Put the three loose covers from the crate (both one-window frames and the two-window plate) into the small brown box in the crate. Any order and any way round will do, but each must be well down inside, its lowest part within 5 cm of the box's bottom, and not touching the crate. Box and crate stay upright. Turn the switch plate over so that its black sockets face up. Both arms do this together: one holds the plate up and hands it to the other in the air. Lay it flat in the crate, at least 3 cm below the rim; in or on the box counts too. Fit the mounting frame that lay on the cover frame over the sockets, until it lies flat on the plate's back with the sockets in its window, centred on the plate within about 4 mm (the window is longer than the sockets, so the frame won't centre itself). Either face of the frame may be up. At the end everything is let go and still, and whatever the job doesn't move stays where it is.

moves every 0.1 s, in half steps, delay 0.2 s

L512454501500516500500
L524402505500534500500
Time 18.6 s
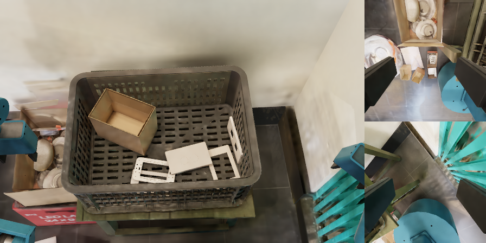C562 R603726330498596527578519440073e587712268 L394722339499600501600501505072e391695287

L535390514502538500500
L547396512502536500500
L551398513500536500500
L551396513500538500500e521424559
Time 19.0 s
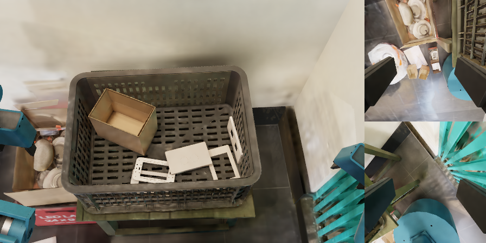C562 R603726330498596527578519440073e587712268 L402699340500600500597500475072e393684298

L530440510502520498500e504454532
L504482504
L500496500
L500496502
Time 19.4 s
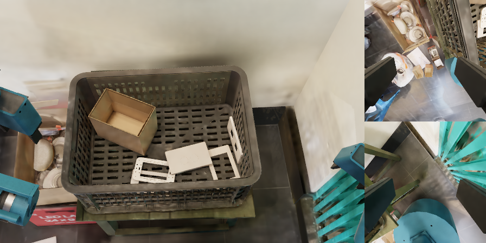C562 R603726330498596527578519440073e587712268 L408689342500600500593500463072e397676305

L498496502
L500496502
hold
L514496507502502500500e506494504
L553492525502508498500e519482515
L602486543500514498500e537462528
L644480549500518498500e552444537
L674478543500520496500e564432537
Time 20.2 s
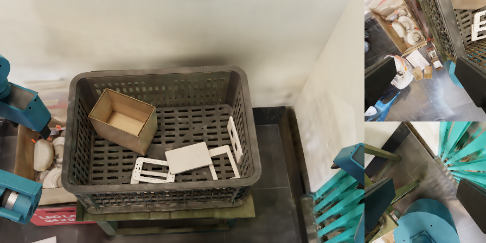C562 R603726330498596527578519440073e587712268 L420688347502600500591499458072e401671308

L687480530498518498500e572422536
L684486513498514502500e577416530
L668490501500508504500e577416522
L643494493500504506500e571420516
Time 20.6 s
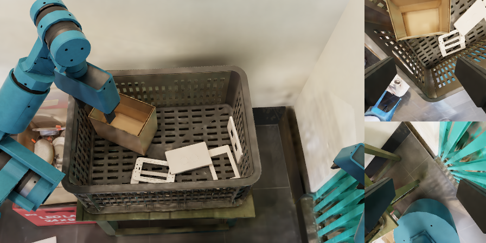C562 R603726330498596527578519440073e587712268 L460685354504600499585496447072e415656315

L613498492502500506500e562430507
L580500494e546448502
L544500498502498502500e526468501
L514500501e510488501
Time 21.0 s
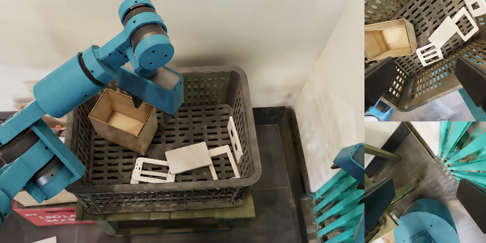C562 R603726330498596527578519440073e587712268 L486685352501600499585499447072e427643317

L502500500
hold
hold
hold
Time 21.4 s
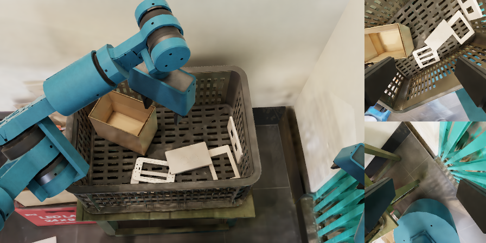C562 R603726330498596527578519440073e587712268 L488684352500600499585499447072e430641317

L502504502500502500500e500502500
L508520502498508496500e498512498
L514540503496516492500e496524496
L518558503495522490500e494536494
L524572501495528488500e494544492
L526584499497530486500e493550490
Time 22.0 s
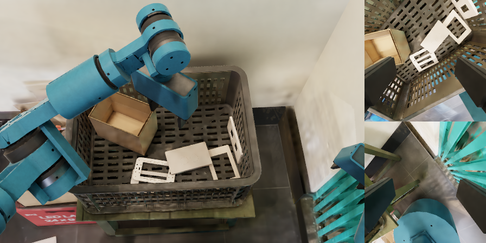C562 R603726330498596527578519440073e587712268 L492694353507600496575492435072e429646316

L526592499499532484500e491556486
L526596497499534484500e491558484
L524596493499534484500e493556482
L522594491503532484500e491556480
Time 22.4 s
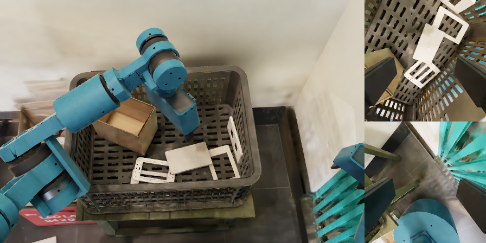C562 R603726330498596527578519440073e587712268 L498711353517598493557484419072e428656313

L519588489505530486500e491552480
L515578489503526488500e493544480
L512564491503520490500e495536482
L508546490502516492500e495528486
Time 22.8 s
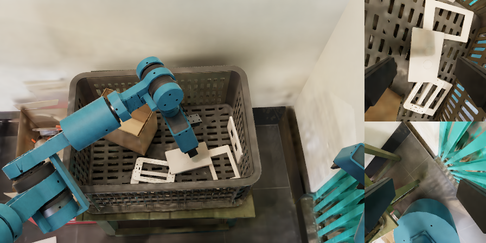C562 R603726330498596527578519440073e587712268 L503730351527596491534482408072e426666309

L502528492502508496500e494518492
L500510498e496508496
hold
hold
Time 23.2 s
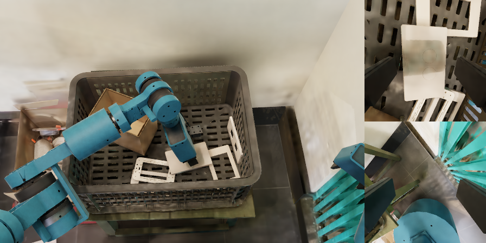C562 R603726330498596527578519440073e587712268 L503737350529595490527482405072e426671307

hold
hold
R498498504502504500485 L496512500
R496498508506508500485 L494524500
R491498512510510501494 L496526498
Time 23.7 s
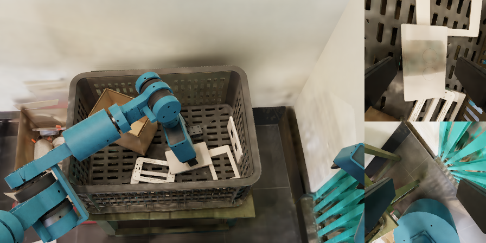C562 R603726331499596528577519439064e587713267 L504737350530595491527482405072e426671307

R489498515510514501500e507508480 L498524500
R485496517508516502500e511506487 L502514492
R487496519508516502500 L505504486e505520486
R485496521506516506500 L503504488508500500500e499534478
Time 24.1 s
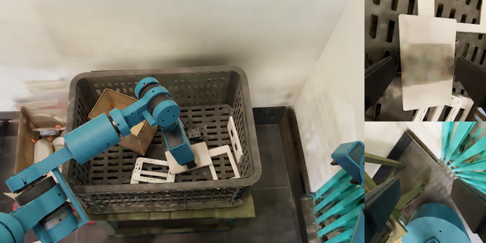C562 R601725334501594535569525432059e585713265 L503742349530595491527482405072e425674305

R483496519504514508500 L505508486516500503500
R483494521503514510500e516500509 L509510484520500505500
R483494521501512512500e525500513 L503514488524500507500
R491494520499510512500 L500508492514502505485e507534472
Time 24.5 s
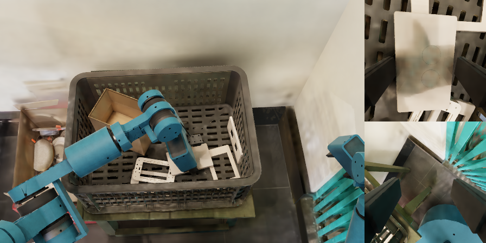C562 R597724339499592538558532425058e584712266 L504743347527596501528493404072e425680301

R485494521499510514500 L500502494502502500485e517524477
R483494521497508516500 L502502496498500498487
R483494521495508520500e519492529 L500502498498500500487
R477488513495508520500e521492527 L498490500500500500487
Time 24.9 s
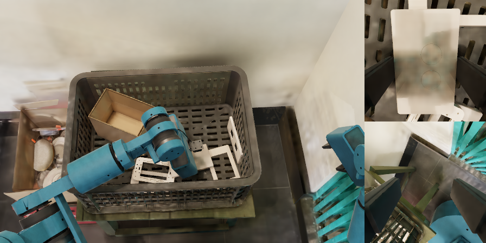C562 R594723343493592538550536421058e585711270 L503744347526596507527500404071e425685297

R478482503495506516500 L498478500
R452466506495504520500 L496452502e510492505
R432454507493504522500 L496428504e511482511
R421448508493504524500e476470543 L498410504503502486490
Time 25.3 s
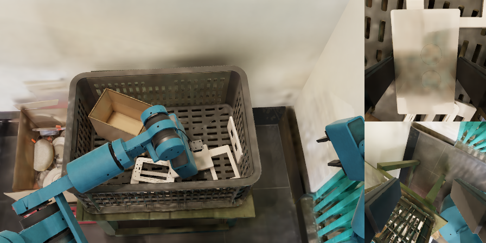C562 R585718345479592533538539416058e583707278 L502737346525597506527499404071e424685298

R415444508493502526500e480470541 L496402506505502472490
R422444506493502526500 L492406506506502468490
R419444508493502528500 L494408506506504466490
R419446508490500530500 L492414506506502468490e442498507
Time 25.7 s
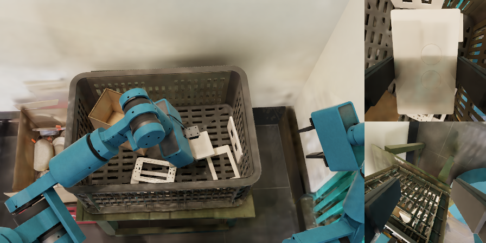C562 R567706346462588528528540413058e576700286 L502716347544589509525497403071e417684299

R422448506490500530500e481474525 L492416504506502468490e440496507
R426450506490500530500e493482520 L492420506506504468490
R434456505490500530500 L492424506506502468490
R434454505488500531500 L494428504506502468490
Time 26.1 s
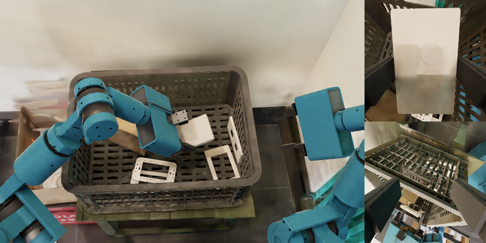C562 R553696347445580522519538410058e569694291 L501699348563577510522495402071e408685299

R434454503488500531500e504494508 L494432504506504468490e464508490
R438458503488500531500e510502503 L494436504504502468490e467510488
R444464503488498531500 L492440504504502470490
R446464503488498531500 L494444502506504470490
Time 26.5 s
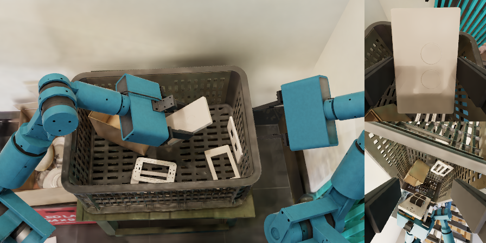C562 R537686348426566516510534406058e567692293 L501683348581558512518494402071e402688296

R446462503488500531500e508510492 L494446502506502468490
R450466503488498531500e511514489 L494450502504502468490
R456472500486498531500 L496454502504504468490
R458470502486498533500 L496456504506502468490
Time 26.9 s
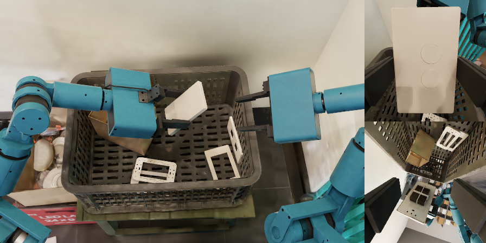C562 R525677349412546510503527404058e567693292 L500671348593536511514494401071e400693292

R458472502488496533500e507518484 L496460502506502468490
R462476500486496531500e511520483 L498466500504504468490
R466480500486496531500 L498468502504502468490
R468478500486496531500 L496470502504502468490
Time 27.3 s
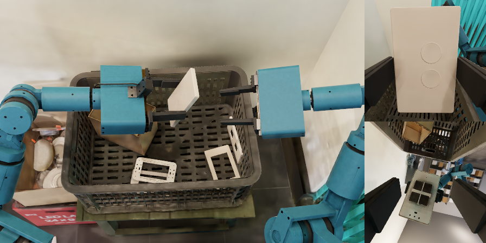C562 R516671349403523504500517402058e567696289 L499662349599512510510496401071e401698286

R470480500486494531500e507516482 L496476502504504468490e511518477
R476484501486492531500e511516485 L498480502504504468490e511516479
R480488501486492529500 L498484502504502468490
R482488501488492531500 L498486502504502468490
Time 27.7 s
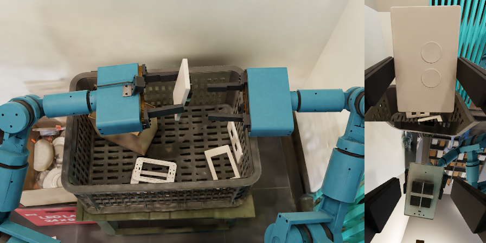C562 R509666349400498499501507400058e568698285 L498656349599487507507498400071e405702281

R486490499488492531500e513514487 L500488500504504468490
R494496500491496516500e516512491 L500494502501502482490e508504494
R500504500 Le488500501
hold
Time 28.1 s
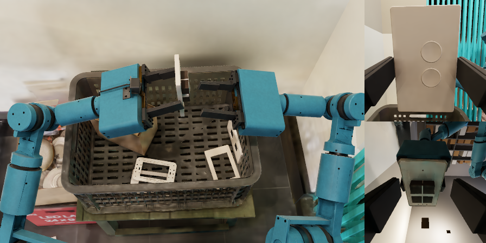C562 R507664349403478495505499400058e568700283 L498653349594466505505499400071e411704277

hold
hold
R486492501500500500495
R474484505498502500495
R472480503496502498500e510504499
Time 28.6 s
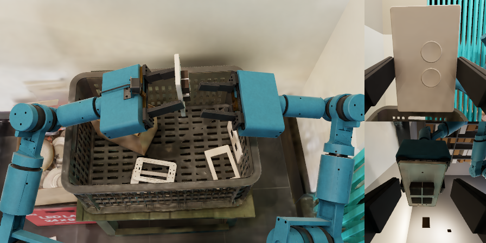C562 R506663350402478495505499400056e569701283 L498653349594466505505499400071e410704277

R472482503e520506499
R480492501
R486492501
R492494502e526508501
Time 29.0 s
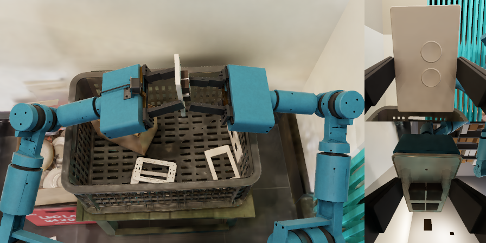C562 R500660350402480497504498400054e571701283 L498653349594466505505499400071e410704277

R496496500e540512500
R500506500500502498471
R500502500500502500471
R500500498500500500484
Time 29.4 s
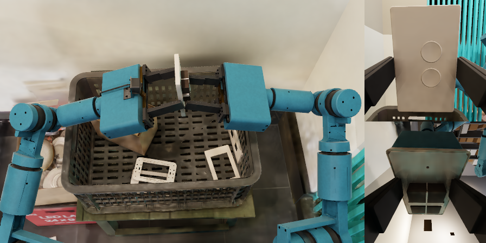C562 R499659351402479497504498400041e574701284 L498653349594466505505499400071e410704277

R500500500500500500486
R500500500500500500486
R500500500500500500486
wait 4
L500502500500500500514
hold
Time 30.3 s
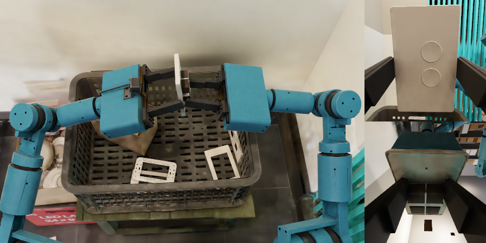C562 R499659350402479497503498400040e574702283 L498653350594466506505498400071e410704277

hold
hold
hold
hold
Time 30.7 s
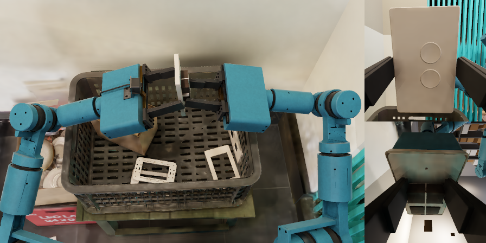C562 R499659351402480497503498400040e575702284 L498653350594466505505499400073e408704278

R504488498 L484488499
R508478496 L466478498
R508476496e536504510 L464480504488506509500
R508478496e548506510 L468482508475510519500e426468540
R510484497 L469480510475510523460e422458544
R508480496 L470484508475510523460
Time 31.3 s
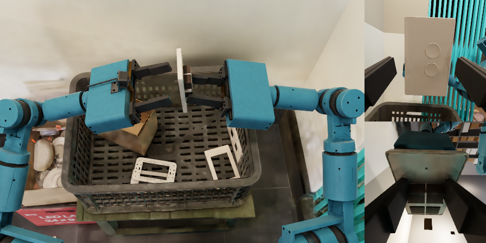C562 R501653350402479497503497400040e579702285 L490648350597475504500485401066e399699283

R506480496e536500510 L472482509477508523460
R506482496e545500512 L471484511475506525463
R508488498 L471484511475504525479
R508482498 L474484509477504523494
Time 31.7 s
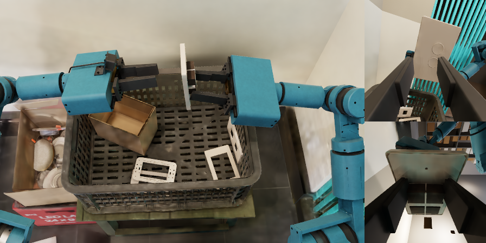C562 R502649349402479497503497400040e584702287 L484645352600493501499464407010e385688292

R508482498 L476484509475504525500
R506484498e535496512 L476484509475502525500
R506484496e541496512 L476484509477500525500
R506490498 L478486509477498527500
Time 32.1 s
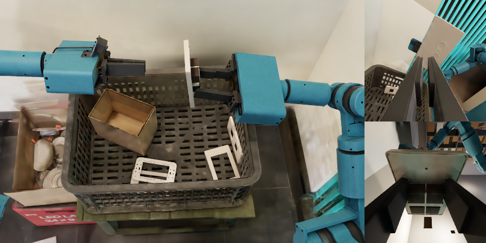C562 R503645349402479497503497400040e588701288 L479642354600509498503448414005e376676299

R506486498 L480486507477496527500
R506486498 L480488507477494527500
R504488498e526494509 L480488507477494527500
R504486498e530494510 L482486507479492527500
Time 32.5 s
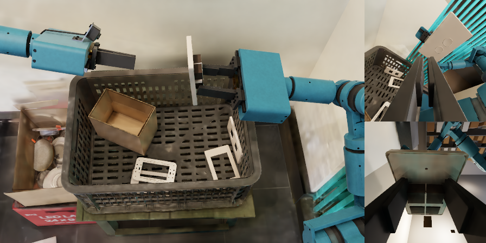C562 R505643348402479497503497400040e593701290 L475639355596529496517434427005e370660306

R506492498 L484488507481490527500
R504490498 L484488507481488527500
R504488498 L484490507483486527500
R504490498 L484490505485484527500e517450517
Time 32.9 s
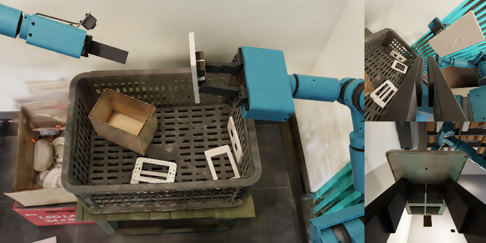C562 R506640348402479497503497400040e597700292 L471637356586550497540428443005e369644311

R502492500e520494507 L486490505485482527500e525458517
R502492500e524494509 L492490504487482525500
R504494498 L490492503489480525500
R504494498 L490492503491478526500
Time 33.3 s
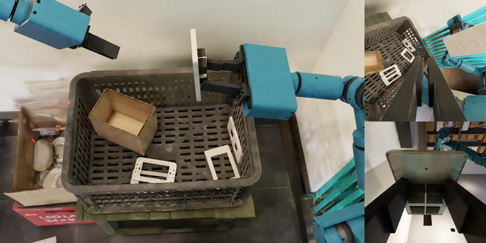C562 R506638348402479497503497400040e598699293 L467636357576565501559432457005e371634314

R502496500 L496494502465456512500e529492512
L500496500442434499500e530520510
L504498500436430495500
L500500500436428495500
